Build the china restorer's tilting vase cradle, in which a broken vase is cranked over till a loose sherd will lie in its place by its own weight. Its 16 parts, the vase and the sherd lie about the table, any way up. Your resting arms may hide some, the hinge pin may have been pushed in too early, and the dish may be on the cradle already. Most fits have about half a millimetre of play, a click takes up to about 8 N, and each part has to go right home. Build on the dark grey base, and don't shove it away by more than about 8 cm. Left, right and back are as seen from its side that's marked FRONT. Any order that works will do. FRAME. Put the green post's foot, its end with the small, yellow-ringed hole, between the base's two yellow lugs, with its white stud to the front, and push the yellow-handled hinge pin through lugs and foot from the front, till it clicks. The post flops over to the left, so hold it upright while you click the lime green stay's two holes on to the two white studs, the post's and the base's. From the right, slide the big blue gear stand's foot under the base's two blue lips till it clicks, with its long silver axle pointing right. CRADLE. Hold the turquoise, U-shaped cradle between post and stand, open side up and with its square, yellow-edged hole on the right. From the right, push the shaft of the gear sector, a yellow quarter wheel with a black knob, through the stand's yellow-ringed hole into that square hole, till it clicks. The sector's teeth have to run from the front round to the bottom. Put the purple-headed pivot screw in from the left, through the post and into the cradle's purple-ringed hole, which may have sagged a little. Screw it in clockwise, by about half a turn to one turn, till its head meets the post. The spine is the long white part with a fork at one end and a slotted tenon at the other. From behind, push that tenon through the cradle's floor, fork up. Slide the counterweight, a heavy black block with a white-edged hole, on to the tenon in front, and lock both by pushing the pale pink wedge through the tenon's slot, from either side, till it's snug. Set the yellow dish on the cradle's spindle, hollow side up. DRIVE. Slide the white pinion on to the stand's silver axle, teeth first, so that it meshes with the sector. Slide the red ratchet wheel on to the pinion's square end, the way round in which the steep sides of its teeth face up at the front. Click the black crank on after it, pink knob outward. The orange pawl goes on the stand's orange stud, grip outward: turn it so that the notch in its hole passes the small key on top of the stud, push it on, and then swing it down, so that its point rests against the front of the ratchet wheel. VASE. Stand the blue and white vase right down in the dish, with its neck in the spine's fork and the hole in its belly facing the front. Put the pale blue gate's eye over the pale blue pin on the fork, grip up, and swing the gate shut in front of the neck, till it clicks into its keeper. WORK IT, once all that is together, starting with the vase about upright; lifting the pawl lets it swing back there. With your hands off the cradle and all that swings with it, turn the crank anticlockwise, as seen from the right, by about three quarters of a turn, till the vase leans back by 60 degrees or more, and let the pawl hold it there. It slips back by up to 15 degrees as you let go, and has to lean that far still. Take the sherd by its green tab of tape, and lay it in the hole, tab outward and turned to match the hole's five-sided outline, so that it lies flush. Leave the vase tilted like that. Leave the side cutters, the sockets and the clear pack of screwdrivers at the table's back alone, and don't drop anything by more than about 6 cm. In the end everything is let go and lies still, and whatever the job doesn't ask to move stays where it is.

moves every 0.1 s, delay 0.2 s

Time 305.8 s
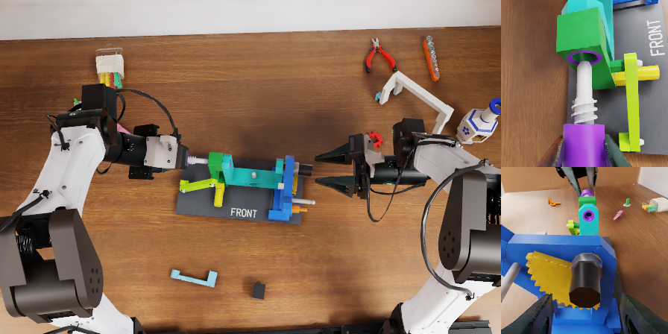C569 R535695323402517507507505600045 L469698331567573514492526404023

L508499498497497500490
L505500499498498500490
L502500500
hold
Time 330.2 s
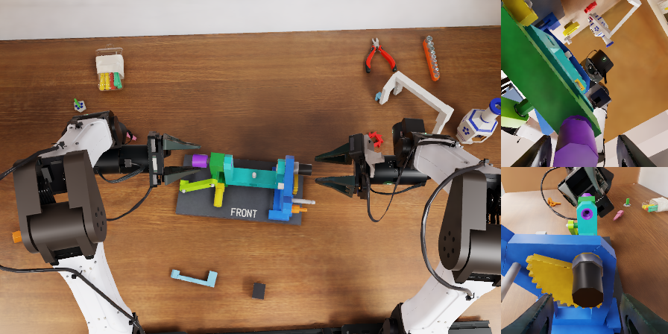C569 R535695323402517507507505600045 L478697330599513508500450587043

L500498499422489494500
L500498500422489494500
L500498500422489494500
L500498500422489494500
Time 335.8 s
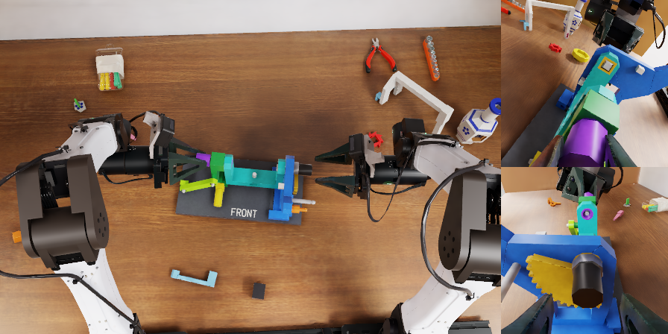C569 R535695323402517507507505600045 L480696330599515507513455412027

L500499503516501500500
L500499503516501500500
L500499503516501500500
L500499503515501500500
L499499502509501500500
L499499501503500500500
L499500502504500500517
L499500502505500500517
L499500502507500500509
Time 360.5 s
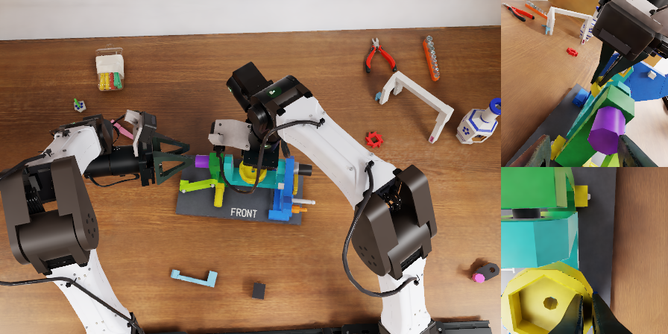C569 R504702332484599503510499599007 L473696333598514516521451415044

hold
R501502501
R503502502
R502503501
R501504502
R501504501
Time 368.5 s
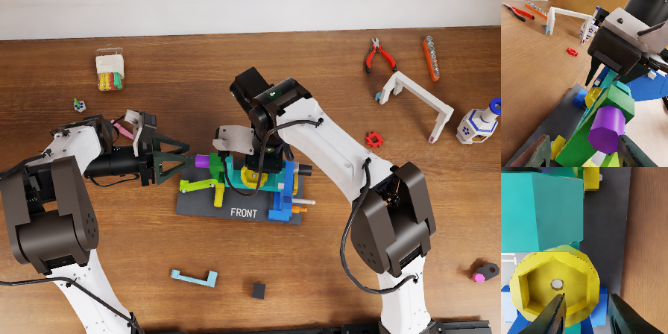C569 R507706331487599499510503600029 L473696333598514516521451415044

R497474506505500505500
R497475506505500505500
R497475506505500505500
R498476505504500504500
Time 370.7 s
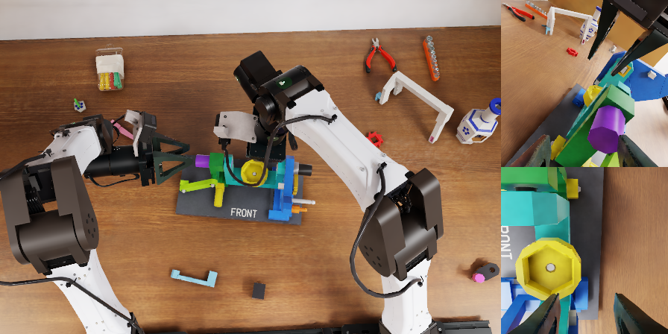C569 R508696336483598507509494599037 L473696333598514516521451415044

R519497539518500492500
R521499540519500491500
R522502534516501491500
R528506531515502489500
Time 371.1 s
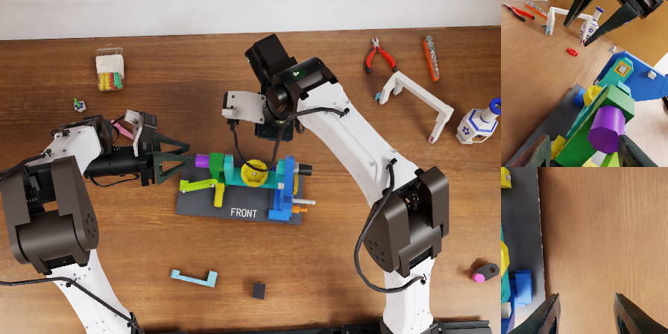C569 R511693350485595527508474596037 L473696333598514516521451415044

R530507533516503488500
R527505528514503489500
R532504527514504488500
R534504529516505487500
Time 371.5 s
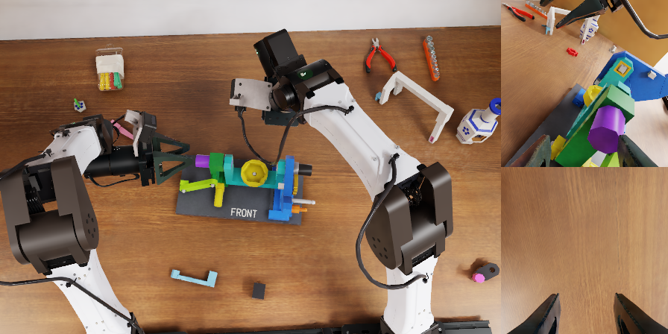C569 R516694362490589544507457590037 L473696333598514516521451415044

R532504522513505488500
R536503520514506487500
R539501522516507487500
R534501516512506488500
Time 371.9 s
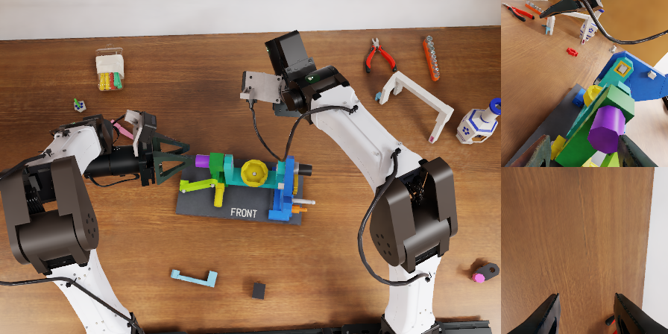C569 R523696371498581558506442581037 L473696333598514516521451415044

R540501513512508487500
R543500514515509486500
R536501508511508488500
R542502504510510486500
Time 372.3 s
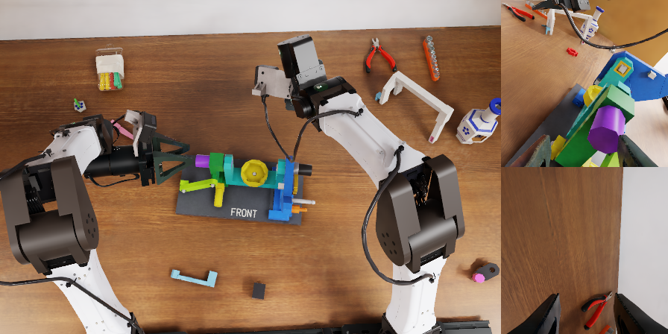C569 R531696379507570571505429570037 L473696333598514516521451415044

R545499505513512486500
R538498501510511488500
R544500497509513487500
R547498496512514487500
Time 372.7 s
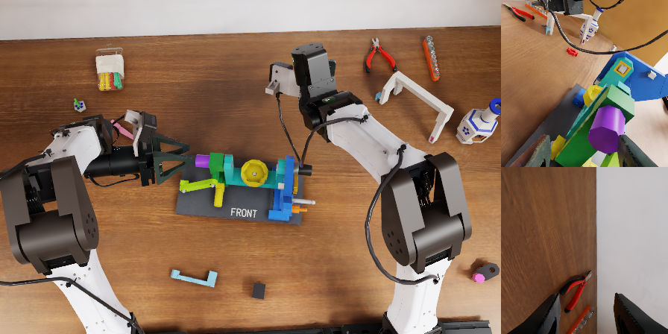C569 R542696383519558579503419559037 L473696333598514516521451415044

R540499494509512489500
R544502488507514488500
R546500486510515488500
R540500486508514489500
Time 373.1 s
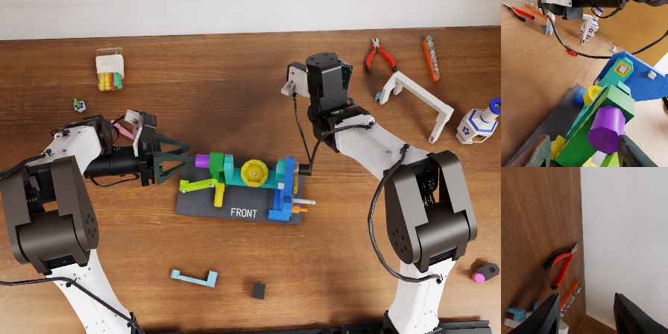C569 R552696384532546583501412548037 L473696333598514516521451415044

R543504481506516489500
R545504479507517489500
R541506479505516490500
R542512474504517490500
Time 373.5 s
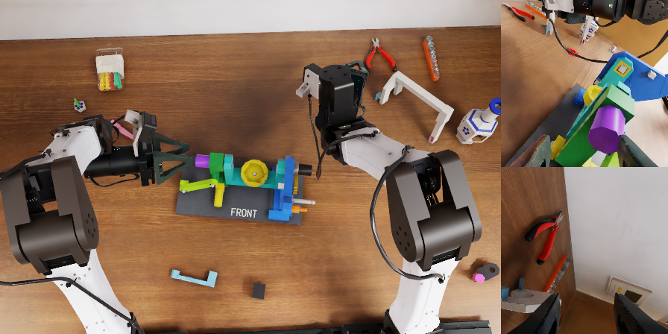C569 R563695382544532584499407536037 L473696333598514516521451415044

R542515470505518491500
R540521469502517491500
R541528466499518491500
R539532465499518492500
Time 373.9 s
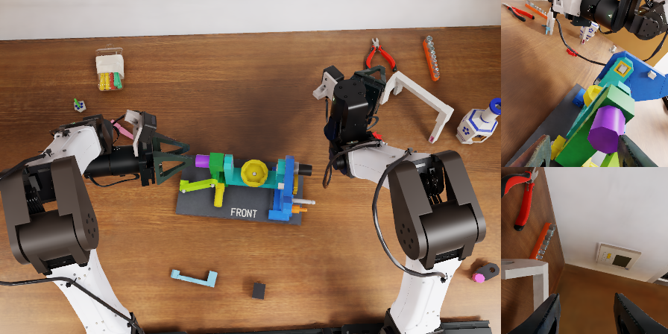C569 R574693377557517580497403523037 L473696333598514516521451415044

R537533464498517493500
R530531469496515494500
R527526476495513495500
R525522481496511496500
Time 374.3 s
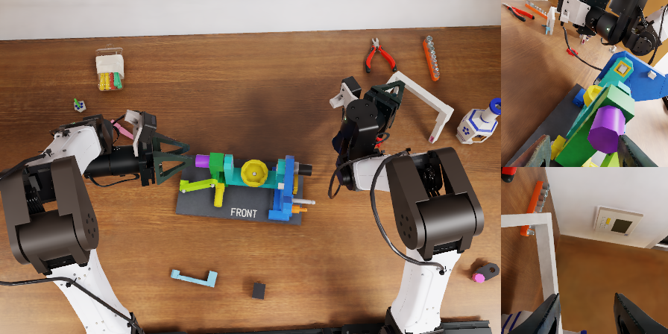C569 R584696370568509572495402517037 L473696333598514516521451415044

R524521483497509497500
R522522484496508497500
R518522485495507498500
R515521486495506498500
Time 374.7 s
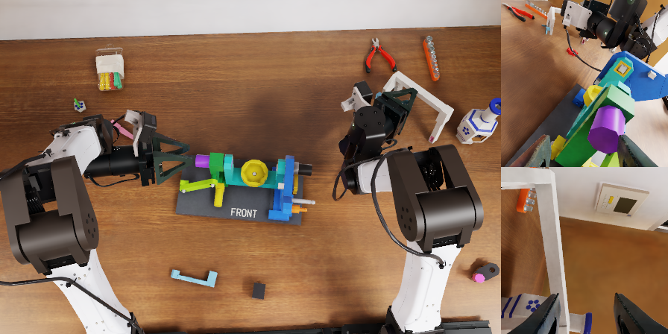C569 R591697367574505567494401515037 L473696333598514516521451415044

R514520487496506498500
R514521487496506498500
R515521486496506498500
R513520487496506499500
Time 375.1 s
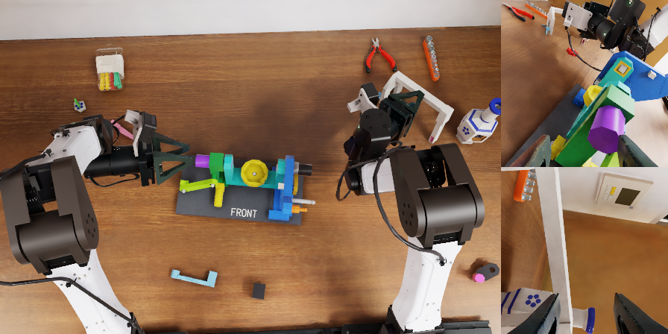C569 R594698366576504565493401515037 L473696333598514516521451415044

R509519488495505499500
R506519489495504499500
R505518489496504499500
R505518489496504499500
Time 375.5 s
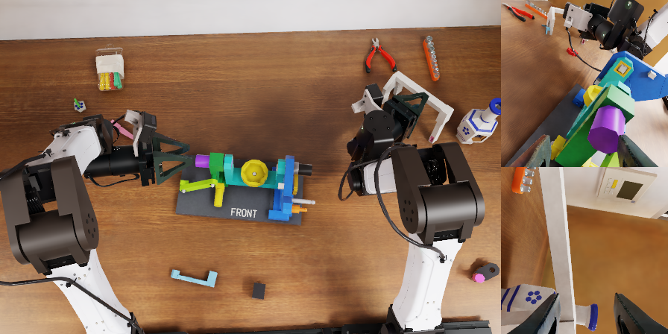C569 R596698365577503563493401514037 L473696333598514516521451415044

R505518489496504500500
R504515491496503500500
R503508495
R502504497
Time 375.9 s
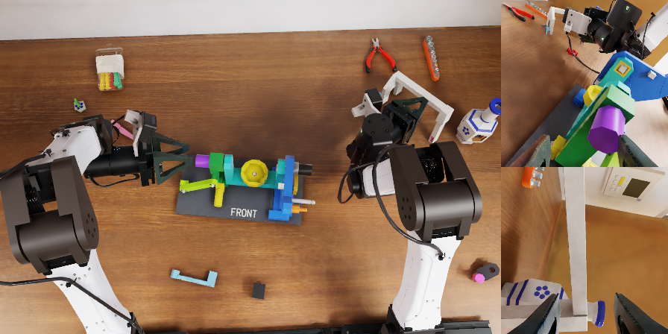C569 R597702364579505562492402517037 L473696333598514516521451415044

R501502498
hold
hold
hold
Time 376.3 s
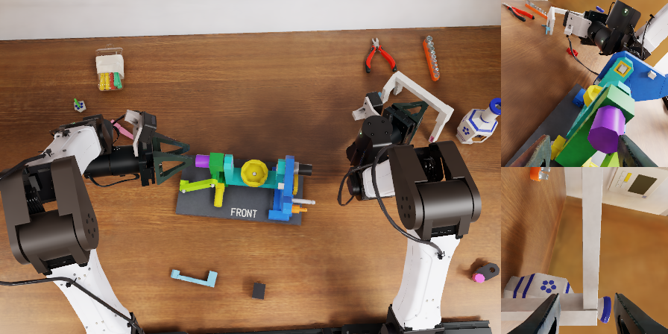C569 R598703362580505560492402519037 L473696333598514516521451415044

hold
R505499505
R510499508
R512499511
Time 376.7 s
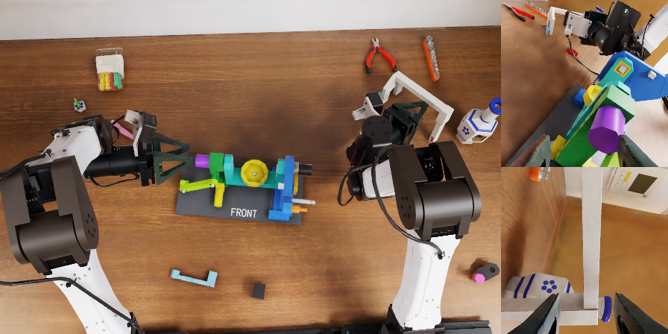C569 R598703362580505560493402518037 L473696333598514516521451415044

R510498514
R506495518
R504494518502497500500
R504494517502497500500
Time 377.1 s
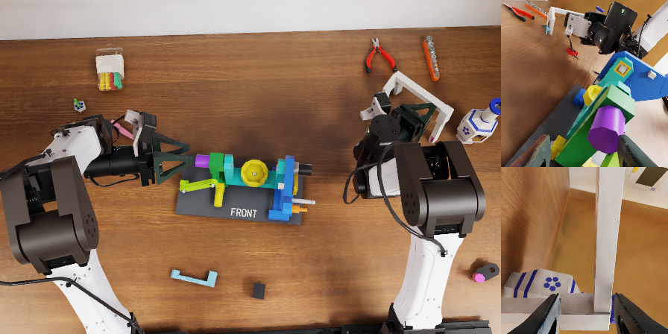C569 R603704362581506558493402520037 L473696333598514516521451415044

R504495516501497500500
R501494514501497500500
R501494514501497499500
R501494515502497499500
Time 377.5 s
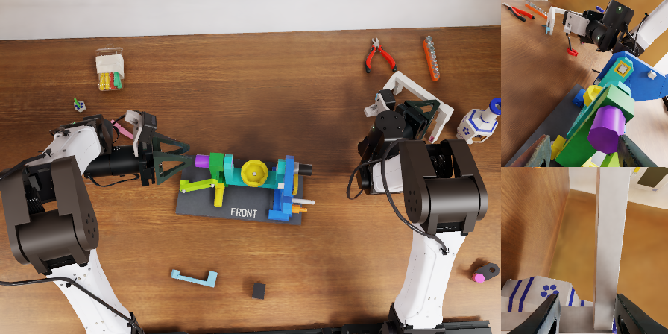C569 R605705364581507558494402520037 L473696333598514516521451415044

R502494515502497499500
R502493514501497499500
R500492513502497499500
R498492512502497499500
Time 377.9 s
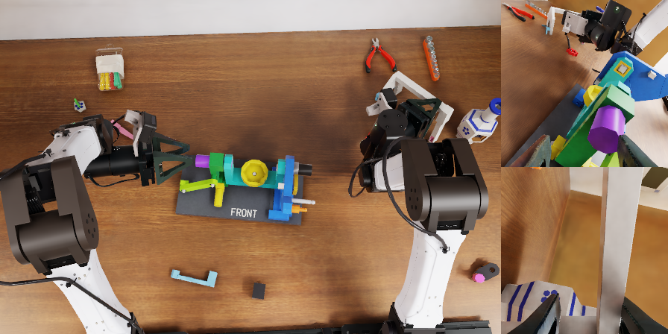C569 R607705366581507558494402520037 L473696333598514516521451415044

R497492511
R497492510
R497492510
R498494508
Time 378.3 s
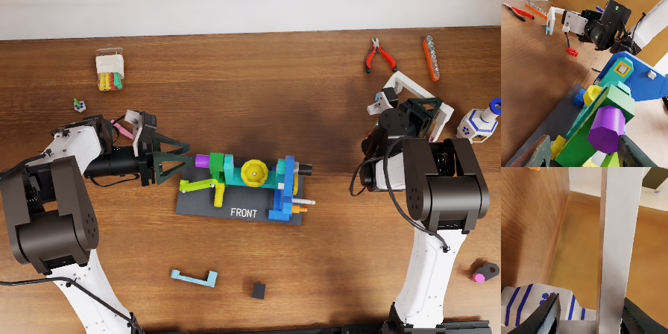C569 R607705366581507559494402520037 L473696333598514516521451415044

R498496505
R499498503
hold
hold
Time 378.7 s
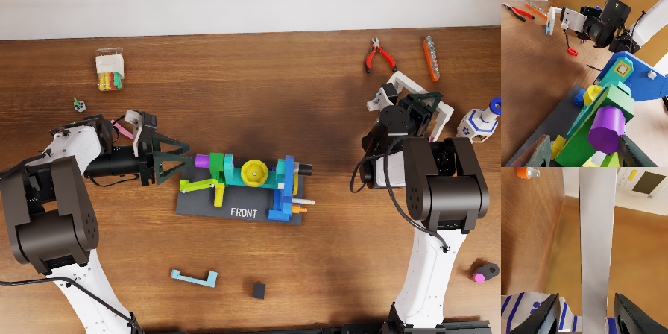C569 R606703368580505560493402519037 L473696333598514516521451415044

hold
hold
R498500500500500500463
R497500500500500500463
R498500500500500500487
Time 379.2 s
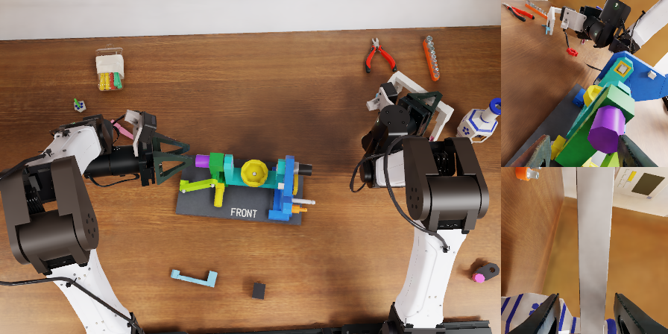C569 R606703369580505560492402518025 L473696333598514516521451415044

R499504498498500501489
R500502498499500501489
R499502498499501501489
R499502498
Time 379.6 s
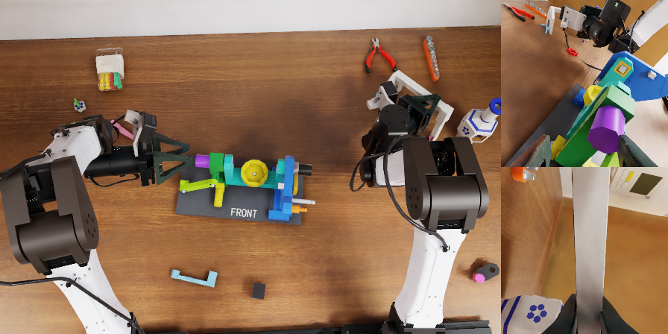C569 R606703369580505560492402518012 L473696333598514516521451415044

R500501498
R500501498
R500501498
R499501498
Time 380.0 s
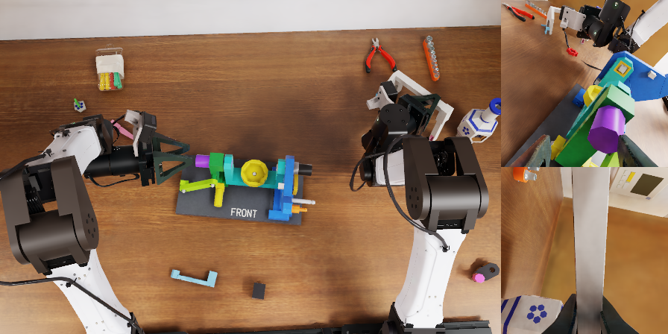C569 R606703369580505560492402518012 L473696333598514516521451415044

R499501498
R499501498
R499501498
R499501498
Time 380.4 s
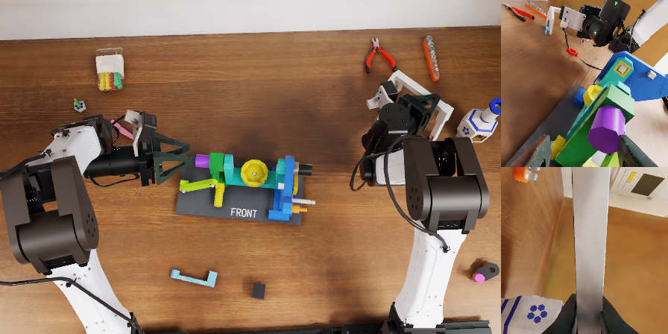C569 R606703369580505560493402519012 L473696333598514516521451415044

R497484502501498501490
R495468505502496502490
R487462515507490505490
R479458526514484507490
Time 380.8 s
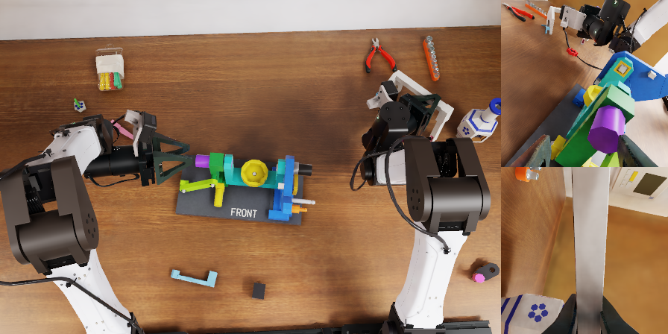C569 R606703369580508560494402521012 L473696333598514516521451415044

R471460533517480510490
R467462538517478511490
R464458540519477512490
R463452540520476513490
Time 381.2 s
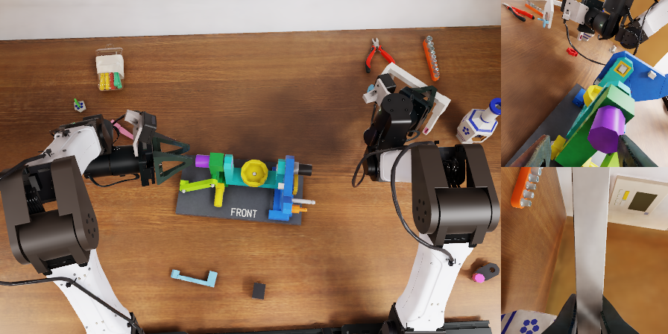C569 R602699373572512569501401517012 L473696333598514516521451415044

R462453538520476514490
R461454536519476514490
R459456533518476515490
R457457531517476515490
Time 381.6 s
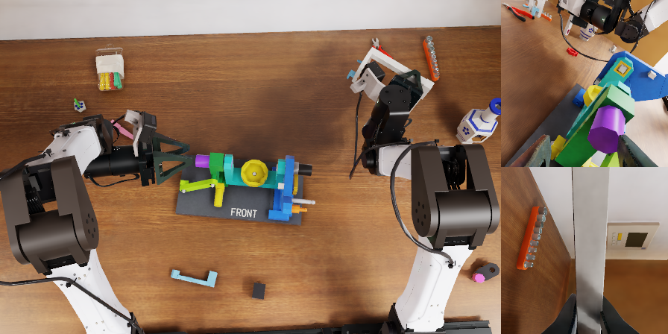C569 R592696382554514583514401507012 L473696333598514516521451415044

R456457529516476515490
R455457527516476516490
R454460525515476516490
R454462523514475516490
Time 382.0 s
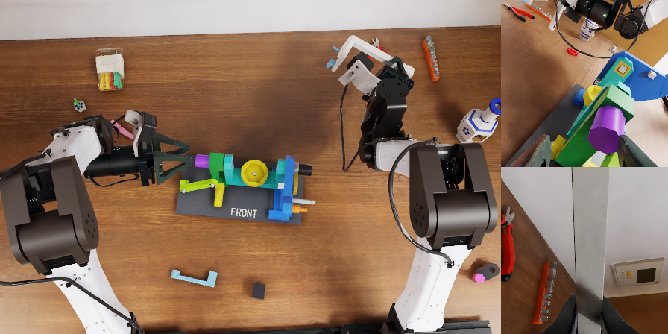C569 R582694389534514593530405503012 L473696333598514516521451415044

R453466520512475516490
R453471518510475516490
R452475515508475516490
R452478513508475516490
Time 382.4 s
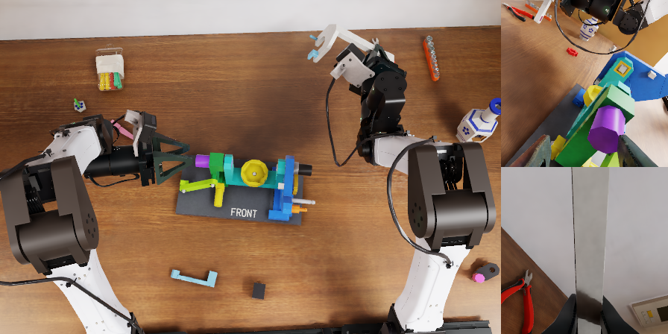C569 R570690394512511599547412504012 L473696333598514516521451415044

R452483511506475515490
R452488509505475515490
R452488506504475515490
R453487504503475515490
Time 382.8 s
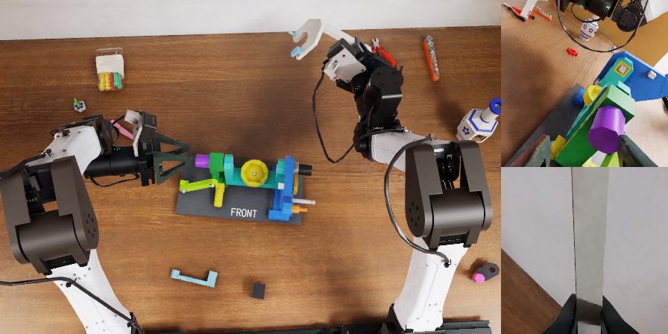C569 R558688396490509599561422513012 L473696333598514516521451415044

R453486502503474515490
R454486500503474515490
R455489497502474514490
R455489495501474514490
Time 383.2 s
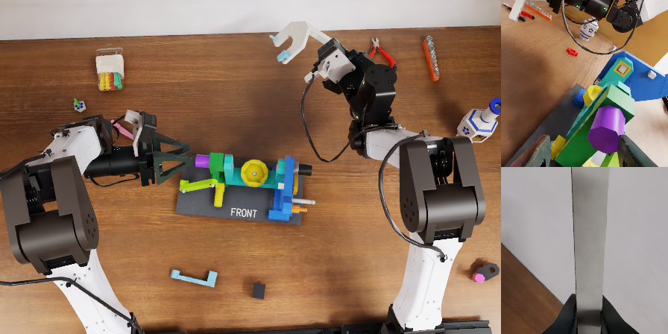C569 R546689396467508594569434529012 L473696333598514516521451415044

R456489492500474513490
R457489490500474513490
R459490488499474513490
R460493486498474512490
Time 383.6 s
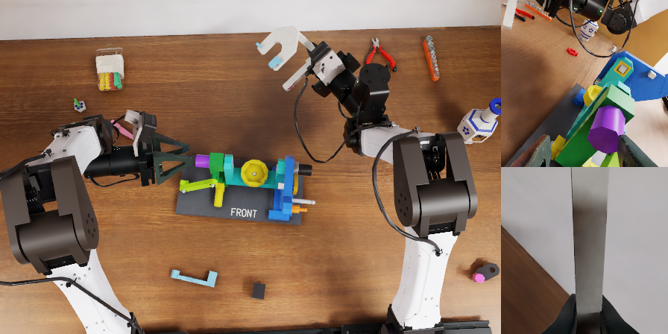C569 R534690394446506584570448549012 L473696333598514516521451415044

R462496484498474511490
R464496482498474511490
R466499481496474510490
R467501479495473509490
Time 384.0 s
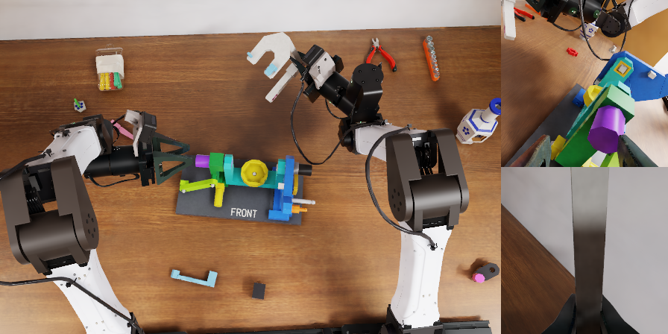C569 R524692389428504570564463568012 L473696333598514516521451415044

R469503477495473508490
R471506475495473508490
R473510473495474507490
R475513471494474506490
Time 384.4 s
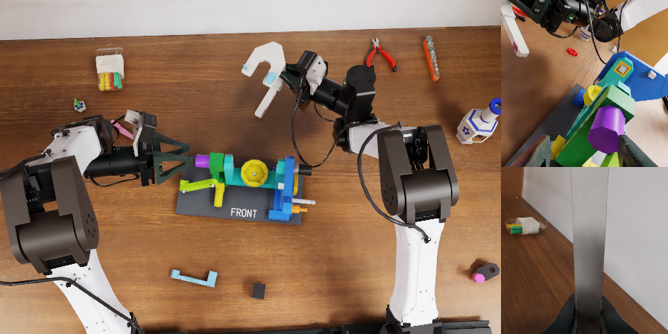C569 R516696383414503551550479584012 L473696333598514516521451415044

R477514469494474505490
R481512470495475504490
R485508476498480503490
R490503478501485502490
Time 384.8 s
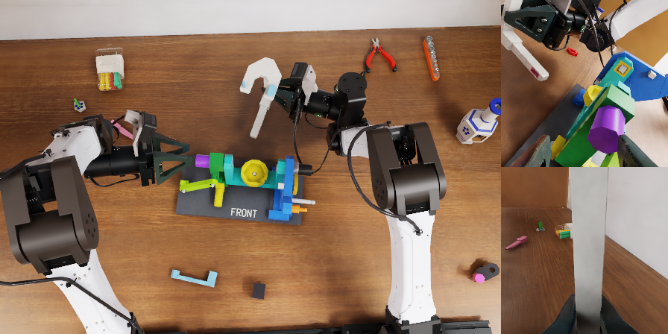C569 R509702374405501530530495595012 L473696333598514516521451415044

R492500481503488502490
R493500482504490501490
R494504482503492501490
R496507483503493500490
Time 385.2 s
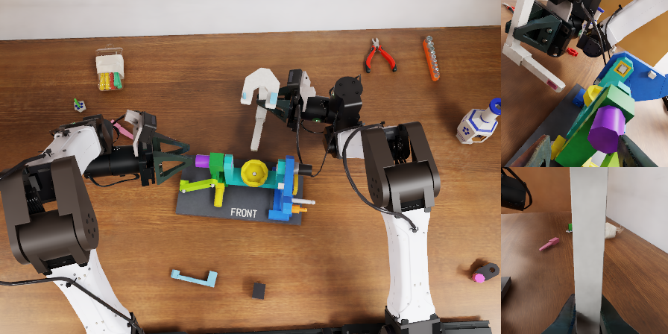C569 R506704368402500518518501598012 L473696333598514516521451415044

R496507484502494500490
R497506486503495500490
R497505486504495500490
R496504486504495500490
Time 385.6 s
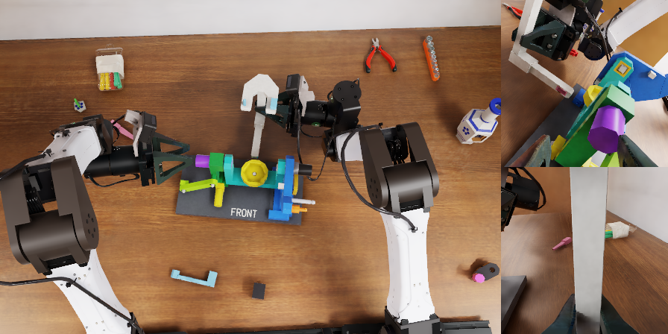C569 R505705365401499513513504599012 L473696333598514516521451415044

R497502489505495500490
R497500492506496500490
R498498495507497501490
R498498495507497501490
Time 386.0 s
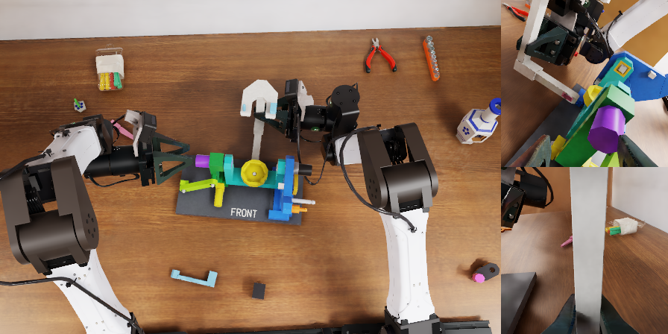C569 R505707362401500511511507599012 L473696333598514516521451415044

R498500495506497500490
R498502496505497500490
R498501496505498500490
R499501498504499500490
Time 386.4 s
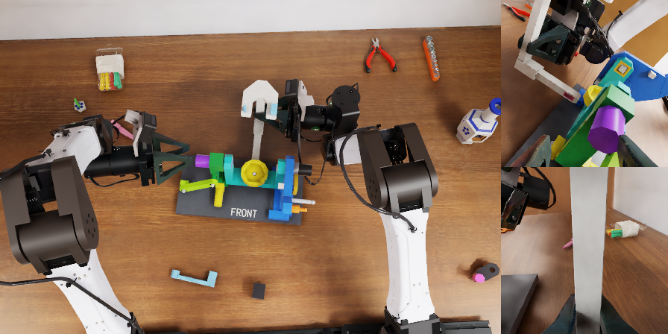C569 R505706361400499510510505599012 L473696333598514516521451415044

R500502499503499500490
R500502500
hold
hold
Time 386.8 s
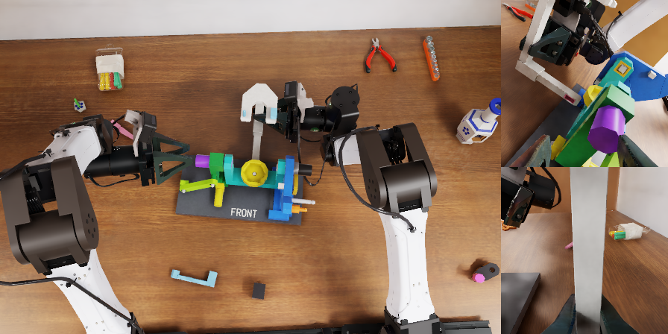C569 R504706360400499508508502600012 L473696333598514516521451415044

R500498502
R500498502
R500498502
R500498502
R500498502
R500498502 L490496500506500503500
R500498502 L480493499512501505500
R500498501 L493487496520507506500
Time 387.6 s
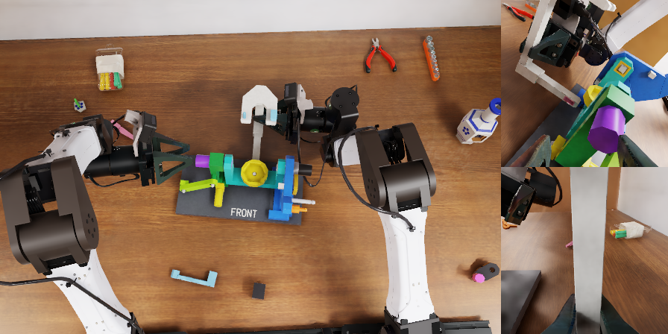C569 R504707360400499508508501600012 L473696333598514516521450416044

L510486493526512507500
L518491492523512507500
L526489487519514506460
L529482484517514505460
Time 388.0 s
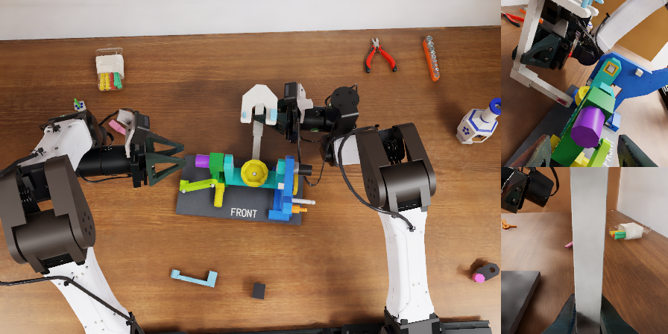C569 R504706361400499508508501600012 L471692330598515513518459411044

L521482488514511504480
L523479485514511504500
L526480482514512504500
L527480480513512504500
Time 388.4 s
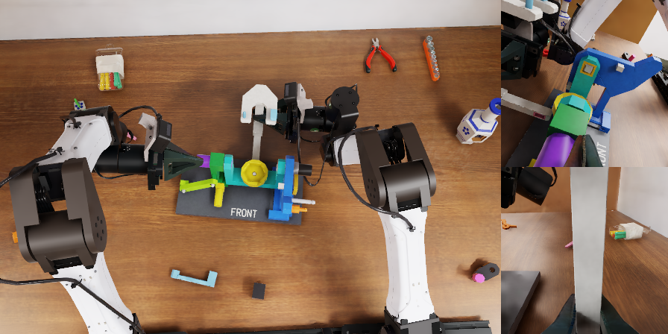C569 R504706361400499508508501600012 L480690326598517502507469405000

L529482474513514504500
L528487470512515506500
L521492473510513505500
L518496471511513508500
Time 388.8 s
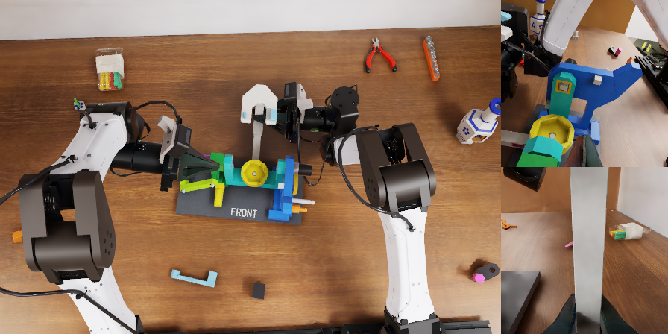C569 R504706361400499508508501600012 L489684320597521491495480402000

L515500470513514511500
L512504468514516515500
L509508469515516518500
L501514475515513520500
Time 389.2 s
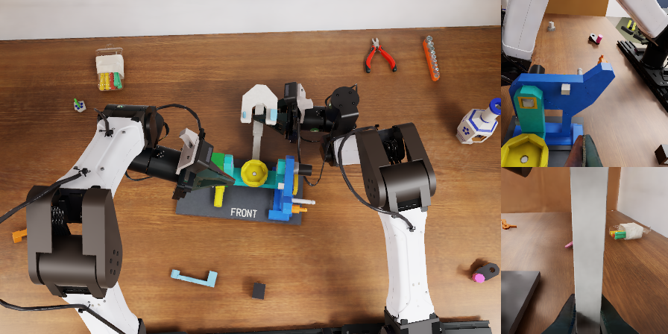C569 R504706361400499508508501600012 L496683312593529480482489402000

L497517479515511522500
L492518485514508524500
L489519489514506525500
L485519495514504525500
